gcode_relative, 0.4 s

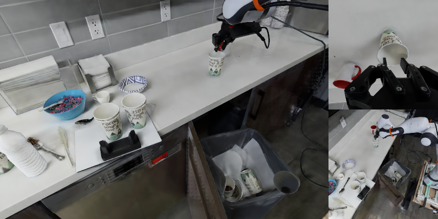R 774 -155 150, 37 -6 -93, 17 99 1, 39. Camera 160 519 517, 67 -36 -65, -52 -85 -7

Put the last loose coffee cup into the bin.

G91 G1 X-0.1 Y0.0 Z-7.5 A0.0 B0.1 C0.0 S40.2
